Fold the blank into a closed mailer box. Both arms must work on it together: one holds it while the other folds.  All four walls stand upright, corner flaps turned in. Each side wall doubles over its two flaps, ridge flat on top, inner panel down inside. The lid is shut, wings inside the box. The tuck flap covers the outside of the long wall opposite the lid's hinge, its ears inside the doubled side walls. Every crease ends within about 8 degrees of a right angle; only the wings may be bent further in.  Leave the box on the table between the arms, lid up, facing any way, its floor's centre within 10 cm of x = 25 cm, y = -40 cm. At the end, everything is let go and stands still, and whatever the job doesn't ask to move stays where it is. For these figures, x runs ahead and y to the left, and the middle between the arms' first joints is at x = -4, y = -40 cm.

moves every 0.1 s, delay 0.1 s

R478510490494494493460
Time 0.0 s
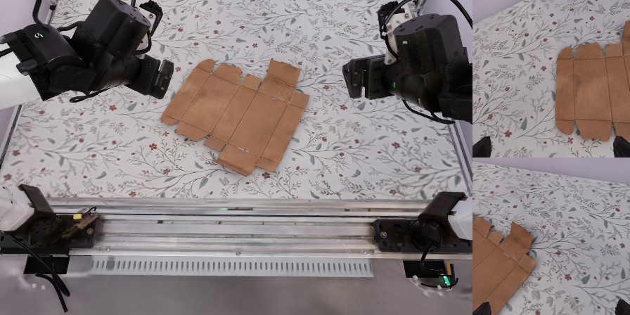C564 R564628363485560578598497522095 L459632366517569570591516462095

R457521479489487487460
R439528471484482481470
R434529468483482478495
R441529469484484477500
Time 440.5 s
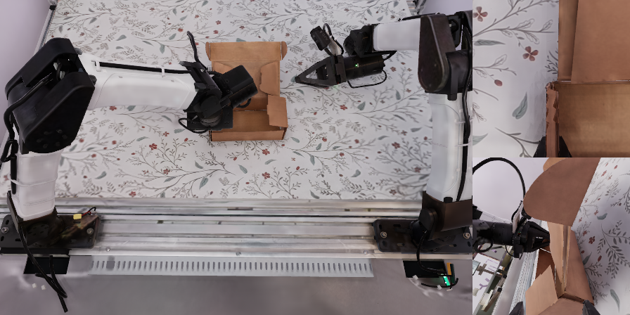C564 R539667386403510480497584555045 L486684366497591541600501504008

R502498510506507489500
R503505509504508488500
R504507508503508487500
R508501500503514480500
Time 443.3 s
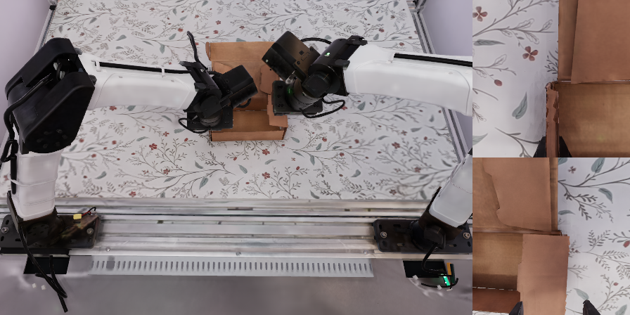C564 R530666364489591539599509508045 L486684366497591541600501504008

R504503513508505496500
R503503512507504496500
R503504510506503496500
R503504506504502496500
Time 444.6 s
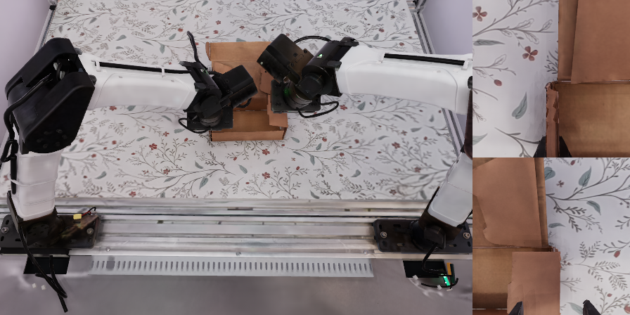C564 R530667368495590543600503505045 L486684366497591541600501504008

R499498496481499501500
R502500495479500501500
R503506493483499501500
R504512492487498501500
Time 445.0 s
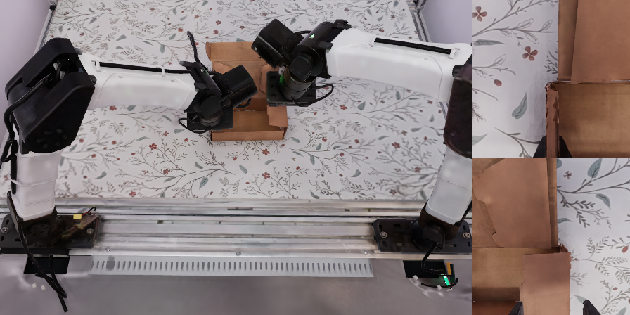C564 R528667369495595532600504503045 L486684366497591541600501504008

R504516491491498501500
R503519493493498501500
R503521495495499500500
R501519498496499501500
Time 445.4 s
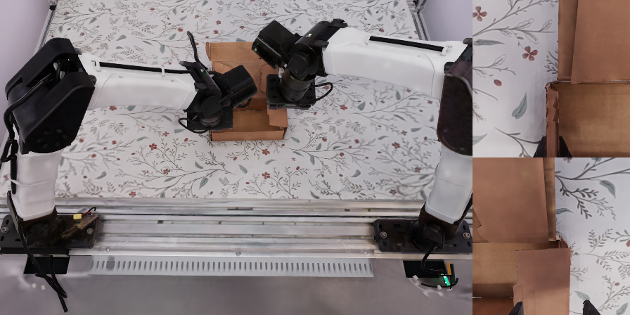C564 R529670368496596526600503503045 L486684366497591541600501504008

R500516499497499501500
R500514500497499501500
R500514500497499501500
R501515499497499500500
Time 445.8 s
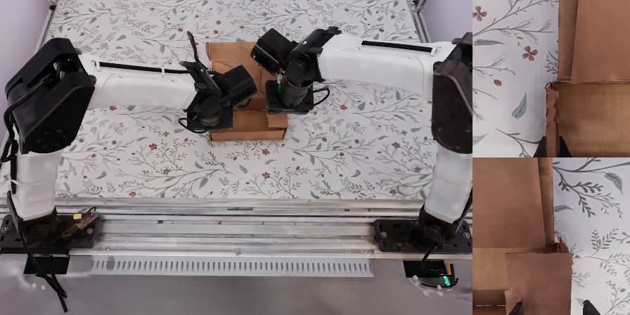C564 R529675367497597525600502503045 L486684366497591541600501504008

R501515498
R501514498
R501512499
R502511499
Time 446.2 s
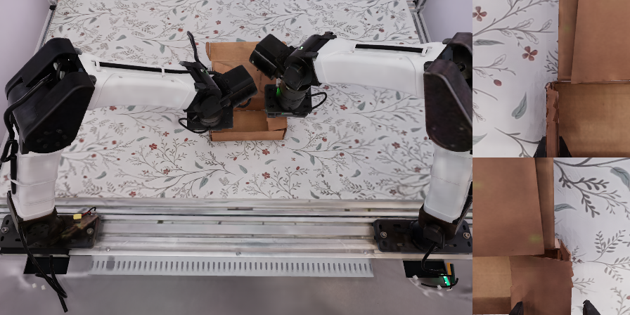C564 R529678367498597524600501503045 L486684366497591541600501504008

R502511499498499500500
R502511498
R501509499
R502506499
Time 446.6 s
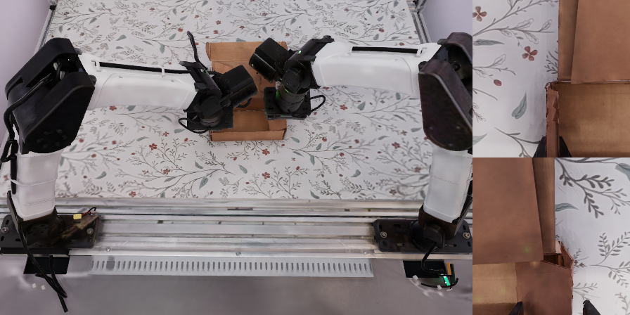C564 R529681368498597524600501503045 L486684366497591541600501504008

R502504499
R502503499
R503503499
R503503499
R503503498
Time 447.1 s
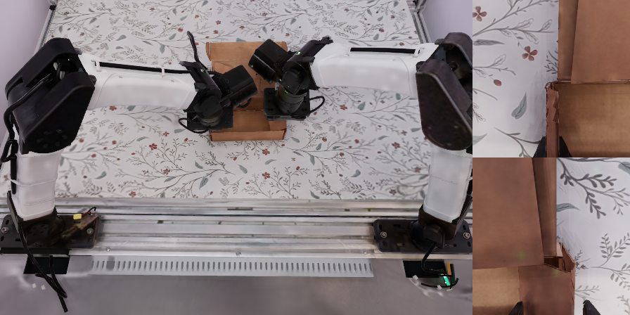C564 R529681368498597524600501503045 L486684366497591541600501504008

R501502498
R501501499
hold
hold
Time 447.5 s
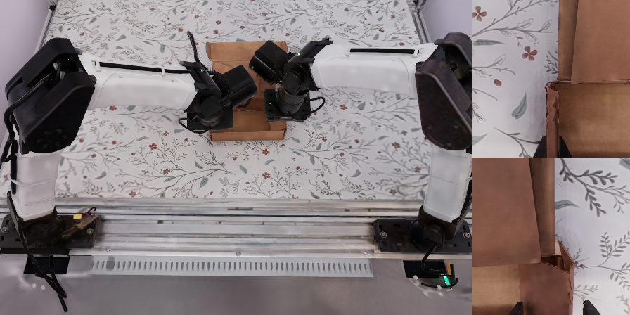C564 R529682367498597524600501504045 L486684366497591541600501504008

hold
hold
hold
hold
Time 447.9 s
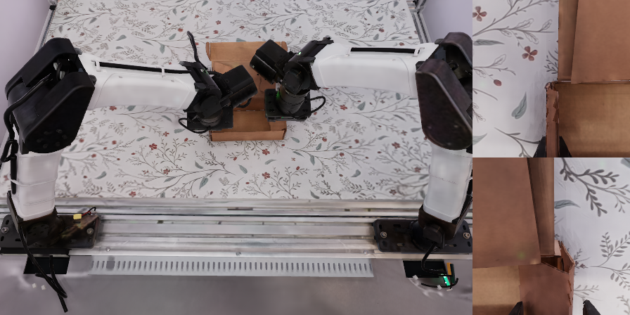C564 R529682367498597523600502504045 L486684366497591541600501504008

hold
R501500500500500499463
R501500500500500498463
R501500500500500498475
hold
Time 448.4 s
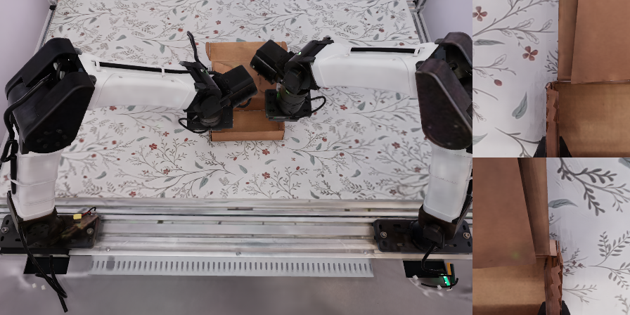C564 R530682367498597522600501504009 L486684366497591541600501504008

R498499500
R498499500
R498499500
hold
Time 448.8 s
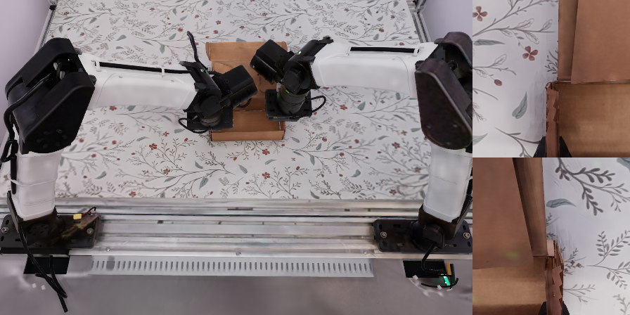C564 R530682367499598522600500504008 L486684366497591541600501504008

hold
hold
hold
R500499502
R500499502
R500499502
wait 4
L501500500501500499522
L501500500501500499522
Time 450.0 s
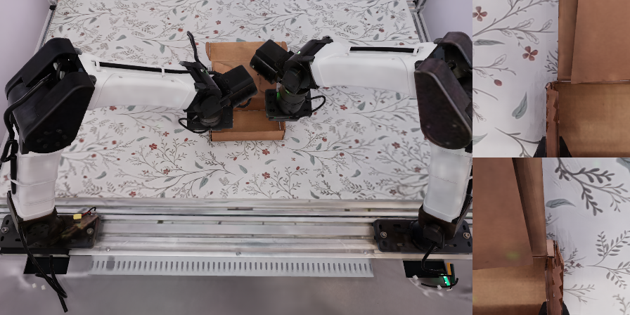C564 R530682367499598522600500504008 L486684366497591541600501504012

L500500500500500500515
L498500499
L498500499
L498500499
L498500499
L498500499
L499491498
L499483497
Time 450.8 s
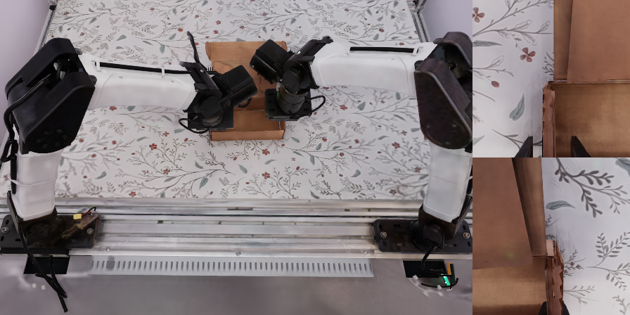C564 R530682367499597523600500504008 L487684366498591542600500504030

L499475497
L502467498
L505463498
L504464497
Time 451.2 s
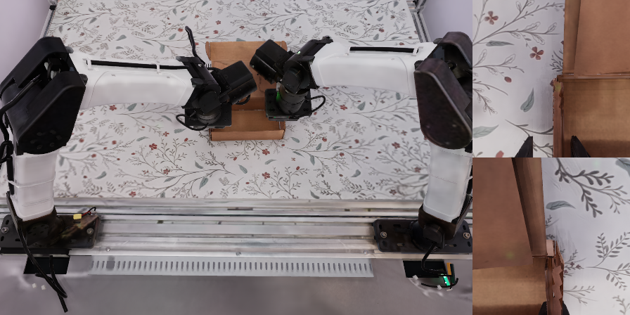C564 R530682367499597523600500504008 L485679365496591541600502504030

L503475497
L502485497
L502493497
L503496498
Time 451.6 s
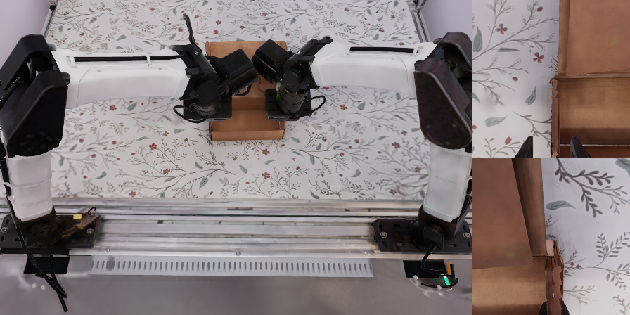C564 R530682367499597523600500504008 L485672365497591541600502504030

L504495499
L505495500
L505495500
L504496500
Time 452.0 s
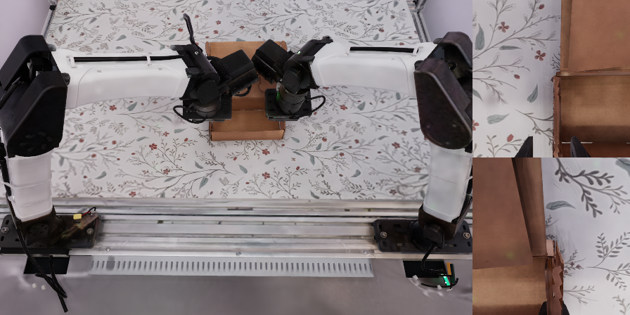C564 R530682367499597523600500504008 L486672364497591541600502504030

L502498500
hold
hold
hold
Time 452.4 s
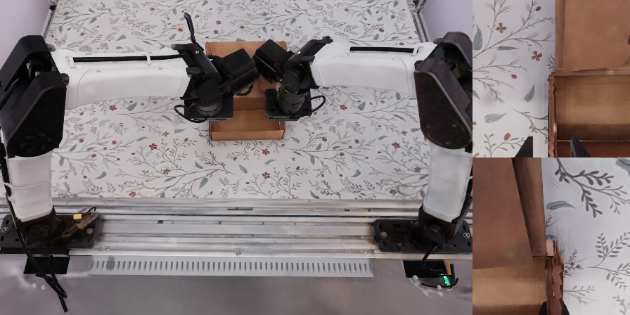C564 R530682367499597523600500504008 L486671364497591541600501504030

L500483506501500500505
L500467510501500500505
L500452516
L496448518
L490459528499500504500
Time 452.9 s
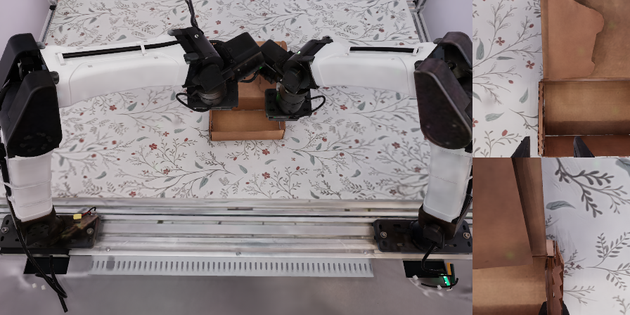C564 R530682367499597523600500504008 L490660367501590544600497505034

L486472536498500508500
L487489542497501510500
L488507544496502513500
L488518533495503513500
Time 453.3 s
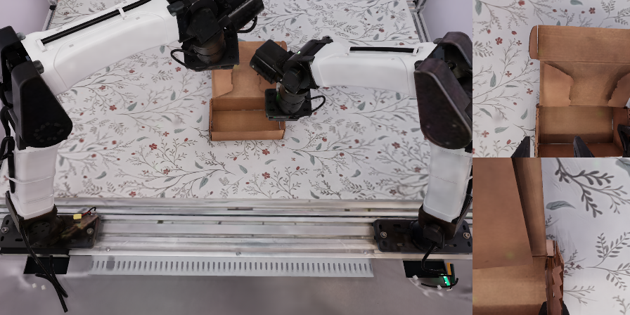C564 R530682367499597523600500504008 L490643379503588548599493507034

L490517529495503512500
L491512526496503510500
L494508526498503509500
L492512524497502509500
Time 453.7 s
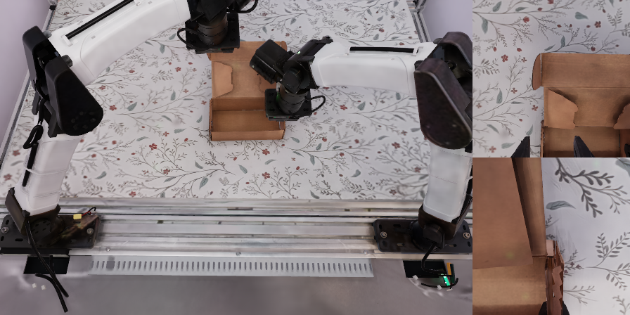C564 R530682367499597523600500504008 L489642388499588547600497506034

L490517518496502510500
L490523513496501509500
L488528507495501509500
L489529506496501508500
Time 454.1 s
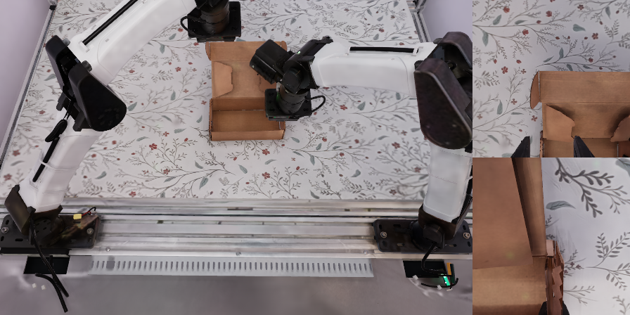C564 R530682367499597523600500504008 L489641393498588547600499506034

L491525508498501506500
L495515511500501503500
L496506513
L497501514503501499500
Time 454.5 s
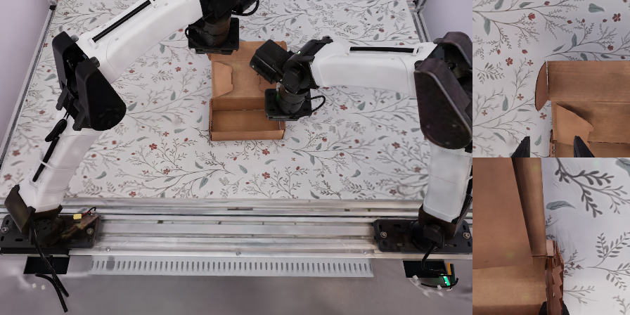C564 R530682367499597523600500504008 L487650392492590542600506505034

L497501512503501499500
L496502510
L496499508
L497496508
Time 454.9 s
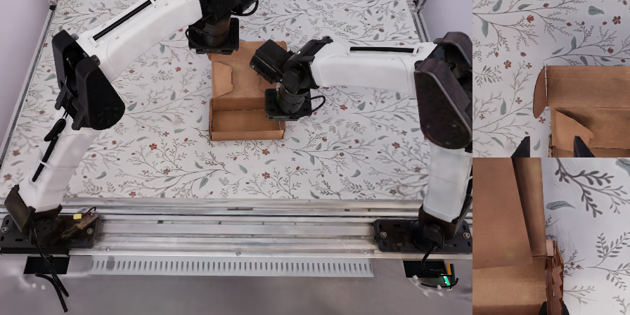C564 R530682367499597523600500504008 L487651393492590542600506506034

L496496508
L496497507
L496497506
L497498505
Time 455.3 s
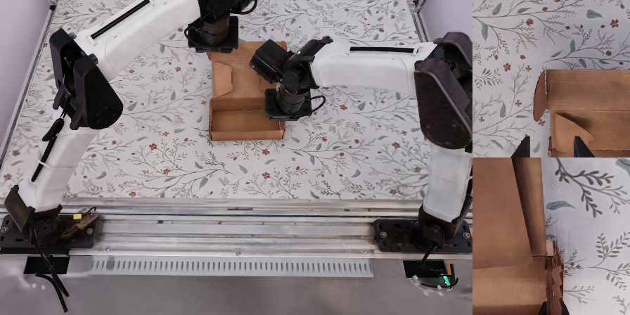C564 R530682367499597523600500504008 L487651394493590543600505505034

L499500502
hold
hold
hold
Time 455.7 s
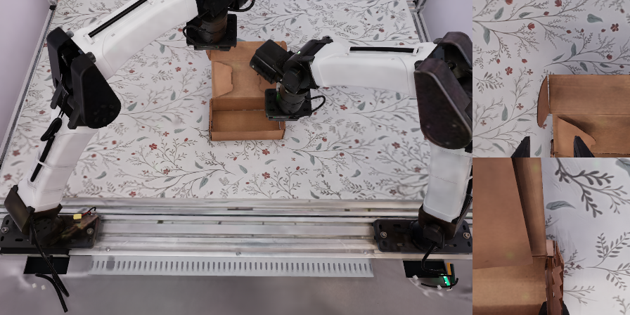C564 R530682367499597523600500504008 L486650395493589544600505505034

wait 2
L499506503499500500506
L497513507499500500506
L497518509
L497521511
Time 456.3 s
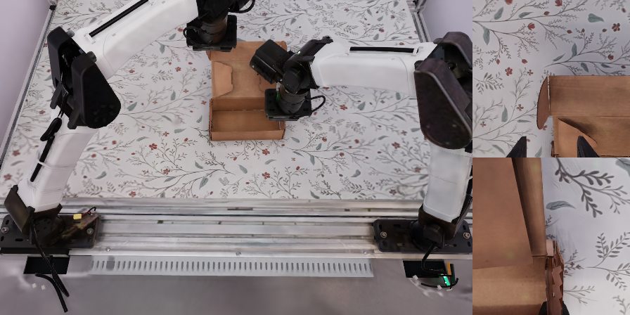C564 R530682367499597523600500504008 L486652396492589544600506505040

L500512510
L502509509
L503509508
L502511506
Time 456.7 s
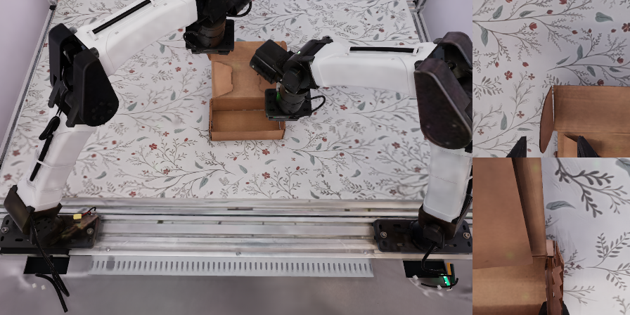C564 R530682367499597523600500504008 L485656398492589544600507505040

L501511506
L501510506
L501511505
L500512505
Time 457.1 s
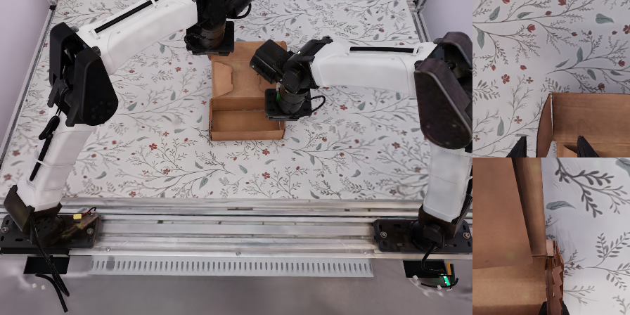C564 R530682367499597523600500504008 L485658400492589545600506505040

L500513505
L500511504
L501508503
L501508501
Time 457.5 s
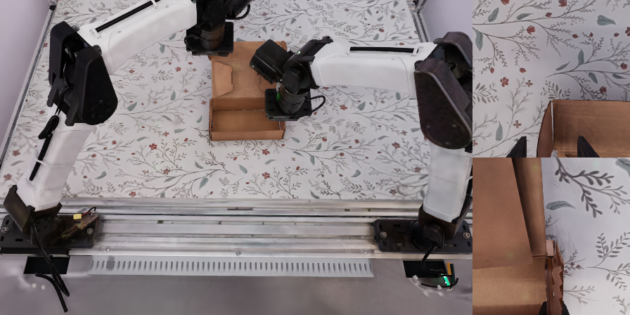C564 R530682367499597523600500504008 L485660401493589545600506505040

L501508500
L501508500
L501507500
L501507500
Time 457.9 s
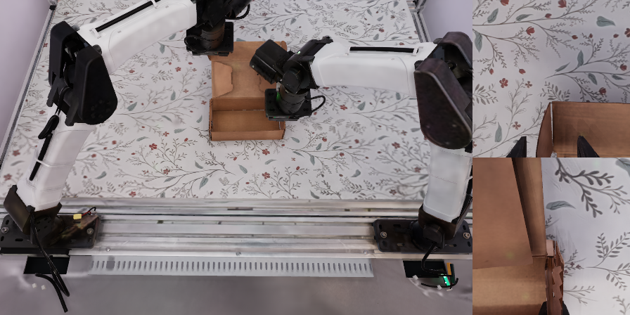C564 R530682367499597523600500504008 L485660401493589545600506505040

L501507499
L501506499
L501506499
L500506499
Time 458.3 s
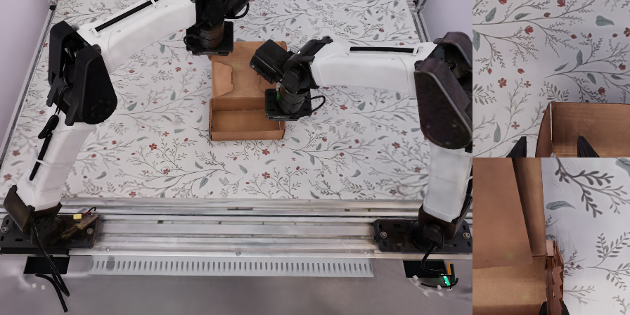C564 R530682367499597523600500504008 L485660401494589545600505505040

L500506499
L500505500
L500505500
L500505500
L500503500
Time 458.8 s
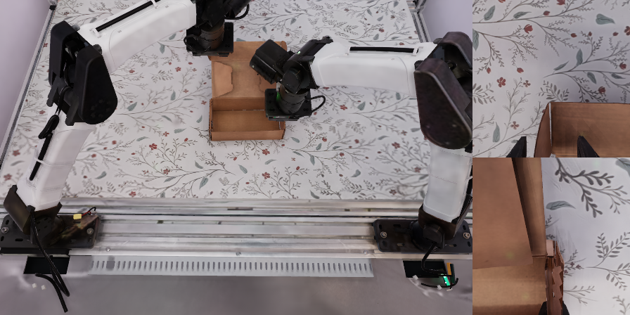C564 R530682367499597523600500504008 L485661401494590544600505505040

hold
hold
hold
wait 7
L500498500500500500461
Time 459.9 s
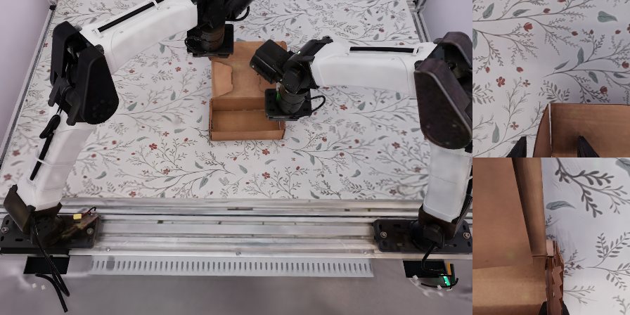C564 R530682367499597523600500504008 L485662401493590544600505505040

L499499500500500500461
L499500499500500501477
hold
hold
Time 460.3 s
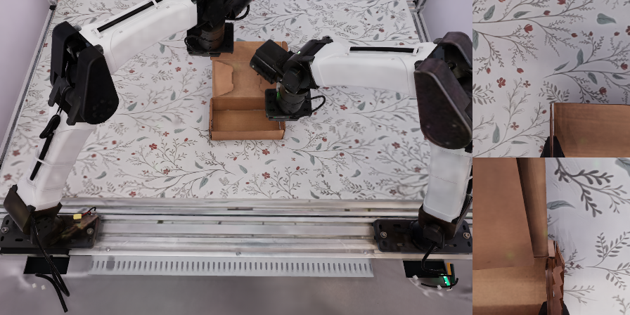C564 R530682367500597523600500504008 L485661401493590544600505505000

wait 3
L499501499504500501500
L498500499508500501500
L498499498512500500500
L499487496516500499500
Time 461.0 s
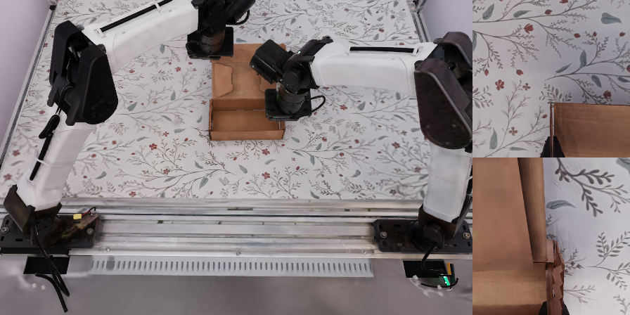C564 R530682367499598522600500504008 L484666402492588546600506506000

L502476495519502499500
L504472495521502499500
L504475496521502499500
L504478497519502499500
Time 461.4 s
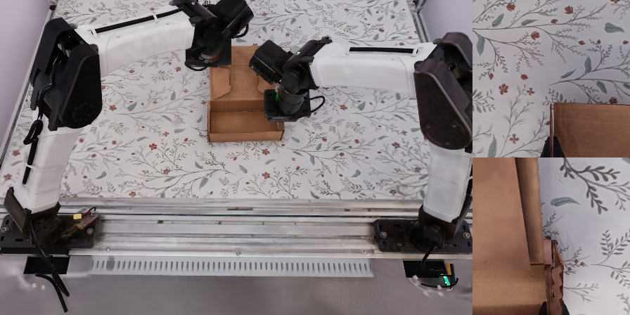C564 R529682367498598522600501504008 L483666401490581558599506508000

L504480498514502499500
L504480498510503499500
L504480499507503499500
L504480498506503499500
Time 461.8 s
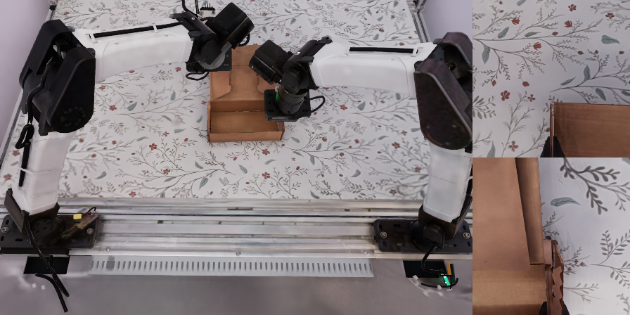C564 R529682367499598522600501504008 L483666401490575566599506509000

L503480497505502499500
L503480497504502499500
L502482497504502499500
L501487499
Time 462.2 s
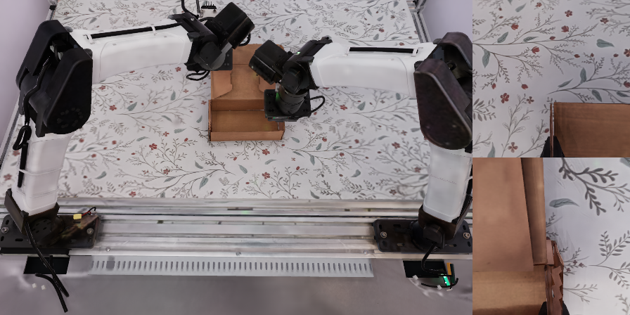C564 R530682367499597522600500504008 L484663400491573568600506507000

L499495500
L499500502
L499503502
L499502502
